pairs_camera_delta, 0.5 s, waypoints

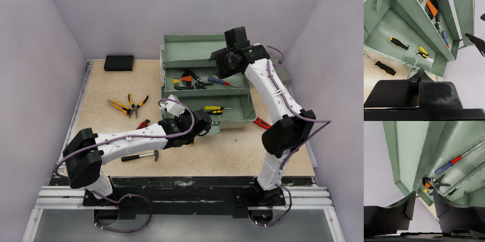R 138 -229 809, -9 -22 97, 32 92 24, 48. L 61 -16 800, 11 -48 87, 63 -65 -43, 0. Camera 864, 0 -48 -88

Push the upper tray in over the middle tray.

R: position x=-14 y=-35 z=+1 rotation rx=+1.6 ry=-2.0 rz=+17.2 grip=-2 | L: position x=+23 y=+29 z=-6 rotation rx=+1.4 ry=+15.7 rz=-16.6
